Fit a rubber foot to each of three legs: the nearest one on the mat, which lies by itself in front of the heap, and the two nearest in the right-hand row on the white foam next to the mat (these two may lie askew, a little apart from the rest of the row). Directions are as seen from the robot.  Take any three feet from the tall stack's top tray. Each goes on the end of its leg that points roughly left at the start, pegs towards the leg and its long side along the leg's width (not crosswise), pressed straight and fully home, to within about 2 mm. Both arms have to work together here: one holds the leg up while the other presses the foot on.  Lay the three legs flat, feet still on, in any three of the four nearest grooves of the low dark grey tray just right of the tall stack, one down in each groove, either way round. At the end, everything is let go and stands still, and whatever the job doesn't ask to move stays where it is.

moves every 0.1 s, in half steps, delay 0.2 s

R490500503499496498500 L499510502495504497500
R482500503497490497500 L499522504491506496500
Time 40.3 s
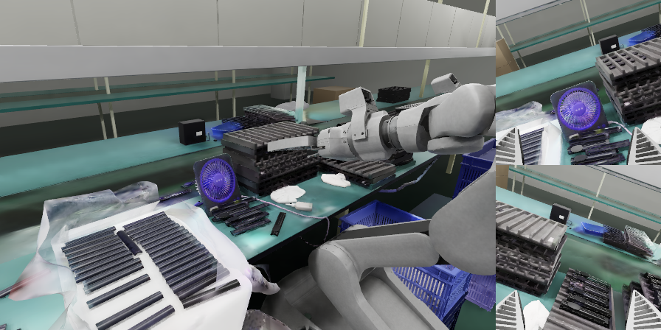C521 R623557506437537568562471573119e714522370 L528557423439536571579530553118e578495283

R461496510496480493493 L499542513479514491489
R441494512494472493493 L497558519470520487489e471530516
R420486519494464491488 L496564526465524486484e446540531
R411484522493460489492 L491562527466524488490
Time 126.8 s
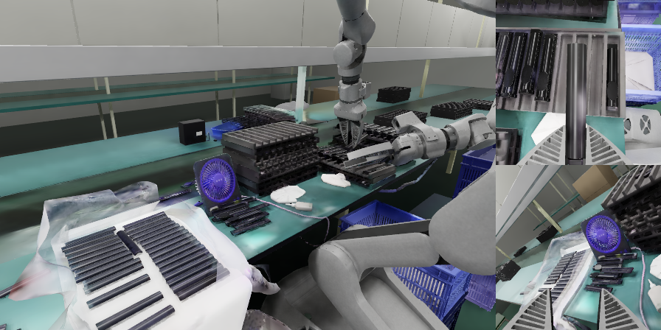C521 R572573447403524497514565574053e722517484 L598583516521594526566506425018e565452428

R502504501 L546544517498502507500e546570517
L541544506
L527530509
L523524508
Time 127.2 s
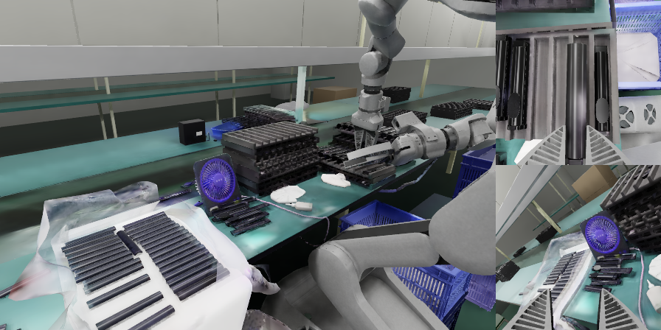C521 R572574448403524498514565574053e722517484 L611595519508598520560511421018e586465435

L513520501e491552504
Re490496511 L507520494
Re490496511 L498514494
R495490503 L496506499
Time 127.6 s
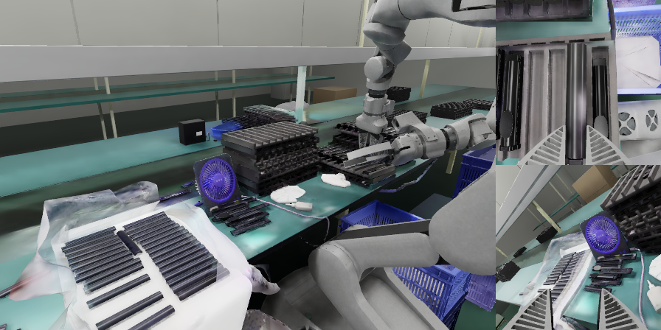C521 R572574447403524498515565574053e722517484 L617598521508598520560511421018e587474436

L496502499
R503504497 L494500502
R501502496 L494500502
L494500502
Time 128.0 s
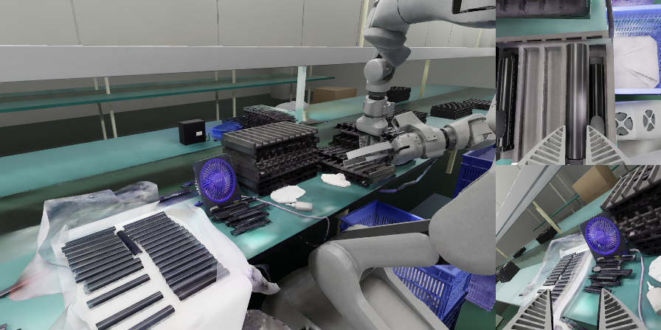C521 R571573448403524498514565575053e721517485 L617600521509598519560510421018e586476437

L494500502
L496500501
hold
hold
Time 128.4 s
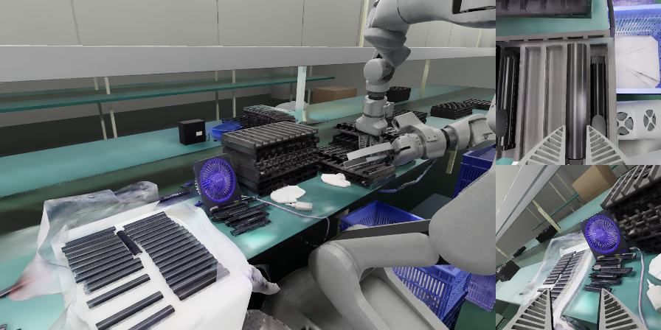C521 R572574448403524498514565574053e720517485 L617600521509598519561510421018e586476437

L494508502499500502500
L492514502
L498528492
L498530494
L499522496
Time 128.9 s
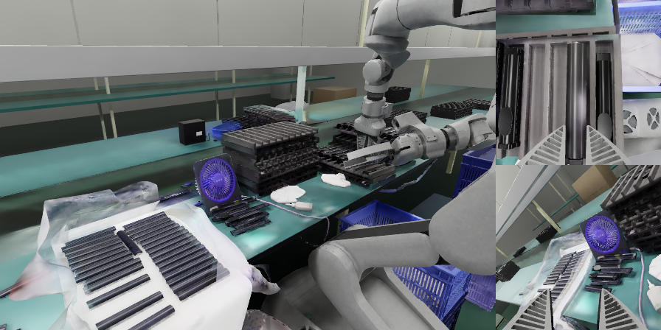C521 R572574448403524498514565574053e720517485 L615600522507598520560511421018e586479437

L504514499
L506506498
L505504497
Le498512499
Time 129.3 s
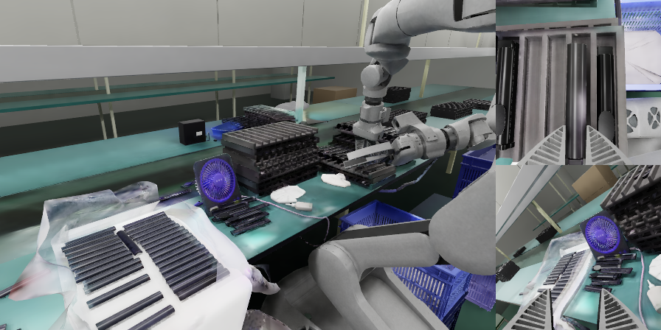C521 R572574448403524498514565574053e720517485 L614605521507598519561511421018e586483437

Le498512499
L507506494
L506500498
L505498503
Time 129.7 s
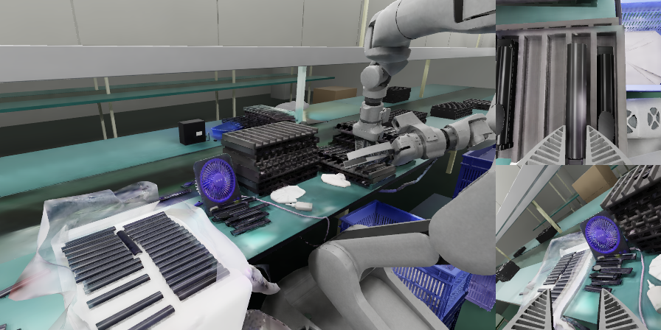C521 R572574448403524498514565574053e720517485 L614605521507598519561511422018e585484436

hold
hold
hold
hold
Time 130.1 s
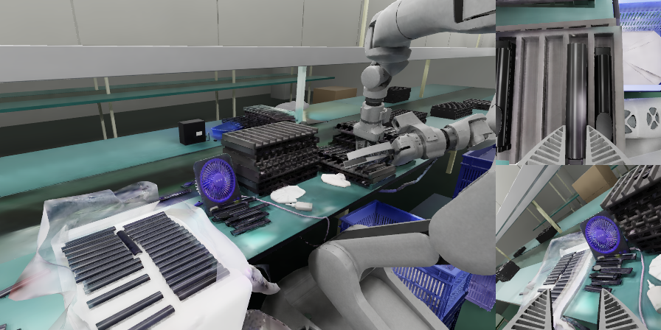C521 R572574448403524498514565574053e720517485 L615605521508598519560510421018e585484437

hold
hold
L498500501500498500514
L498500501500498500509
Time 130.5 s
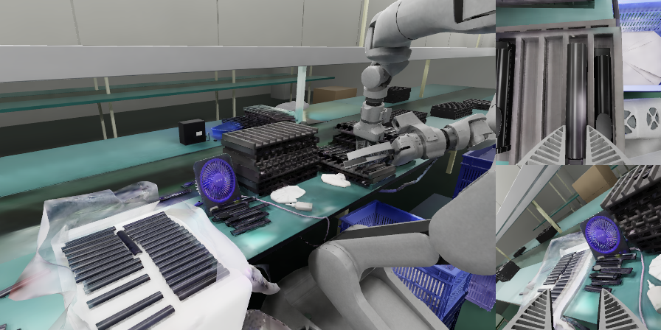C521 R572574448403524498514565574053e720517485 L615605521508598519560510421018e585484436

L498500501501500502505
hold
hold
hold
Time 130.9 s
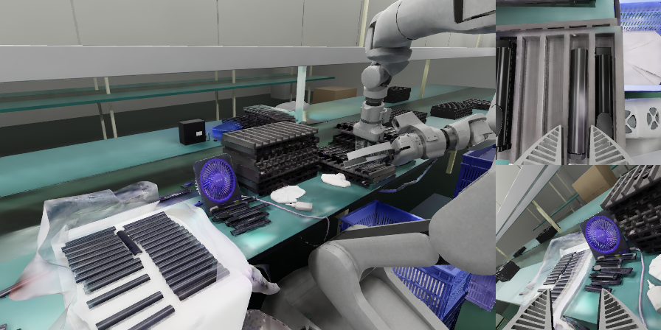C521 R572574448403524498514565574053e720517485 L615605521507598519561511421027e585484436

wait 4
L499488496
L494476493
L464462474497498497500
L441454456495498495500
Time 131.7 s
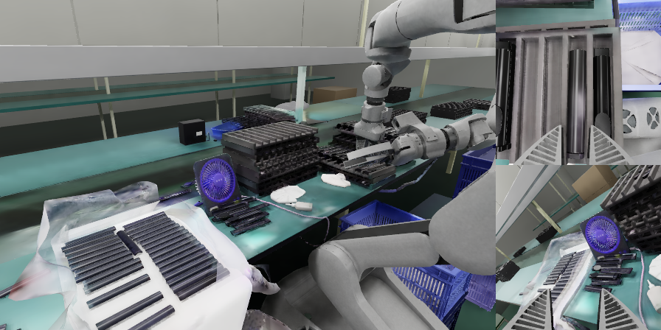C521 R572574448403524498514565574053e720517485 L615604521507598519561511421027e583483436

L402468435491496496500
L386484421488496495500
L380492414487496491500
L381494411487496491500
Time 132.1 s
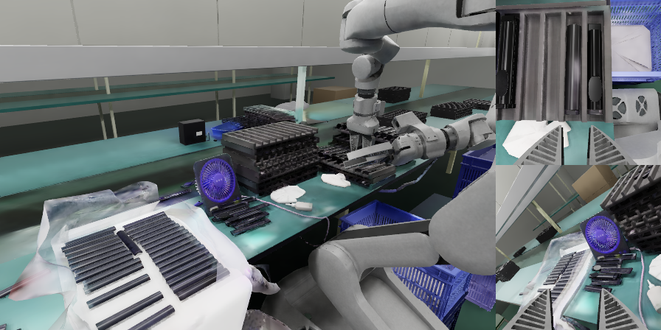C521 R572574448403524498514565574053e720517485 L604597510510598514561505421027e565479432

Re490494511 L384494413488494493500
Re489494511 L387494410490496492500
R496494507 L389496409492496492500
L390496411492496494500
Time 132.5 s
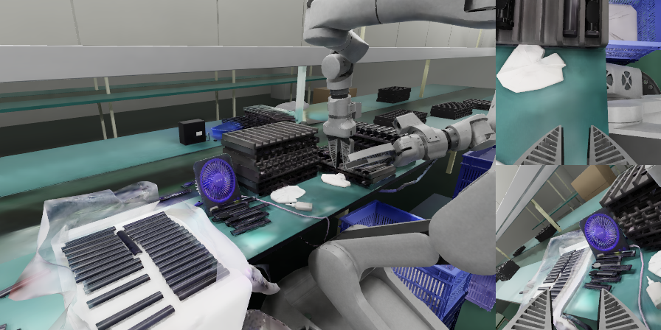C521 R572574447403524498515566574053e720517486 L582597492516599505563494422027e543475421

R502504499 L393498408495496495500
R501504498 L395498408497498497500
R501504498 L398500405498498499506
L400500404499498498506
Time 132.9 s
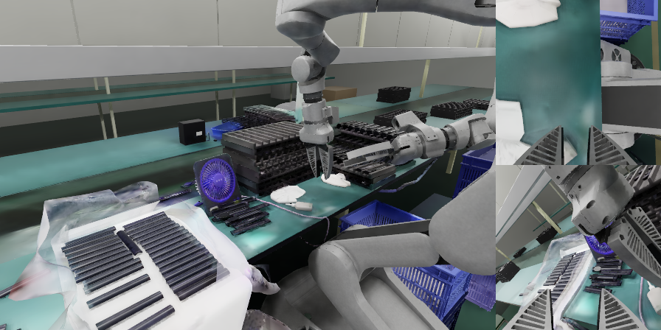C521 R571573448403524498514565574053e719516486 L561598473519598500563487424027e529471405

R493496512504496499500 L404502403499498498507
R485494523509492496500 L404504403e463504390
R469486546521480492500e493446529 L406504403502500499505e470510388
R453478566528470490500e486434535 L410512394
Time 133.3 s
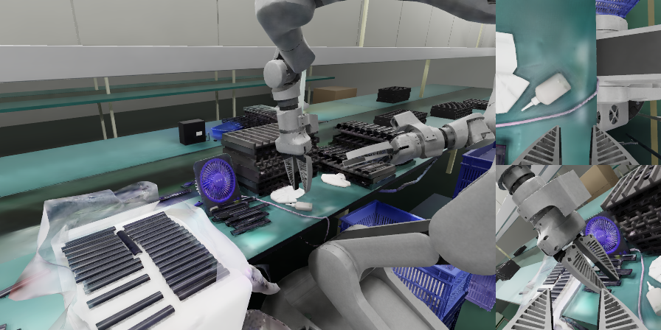C521 R571573449403525497514564576053e719514488 L541599454519598499563486424033e520468386

R432458601541464491500 L410510396499498498506
R428460612547460490500 L407504400499498498505
R429464616547458490496 L404504401500498500506
R428468612546458488500 L399506401
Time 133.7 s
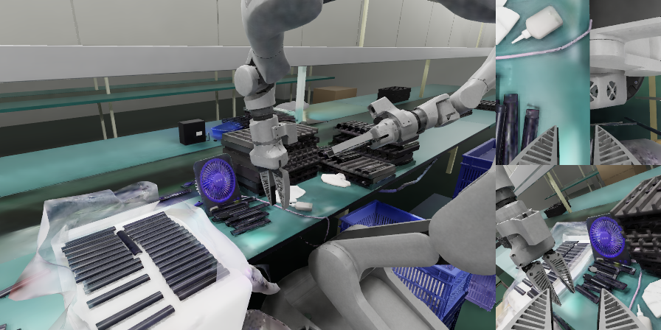C521 R561570462408534482500547588053e715503494 L523602433520598498563486423038e517469366

R428468610546460486495 L401508400502496499505
R429468606544460486500 L401508398
R428470604544458486500 L400510396500496500506
R426472604543458484500e357438530 L401510394500498500505
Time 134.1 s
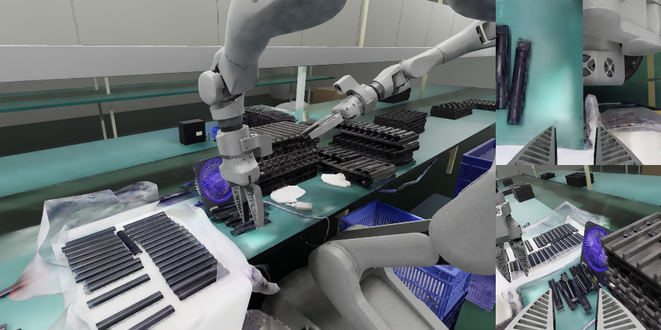C521 R549565481417547470478522595048e701494504 L506603416519598498562486423043e517470353

R414480583540464485500 L405520391501498502500
R403488563534468489500 L407528392503498503500
R387510518523478494500 L418536402505498505496
R371528482514486496500 L426540408508498506500
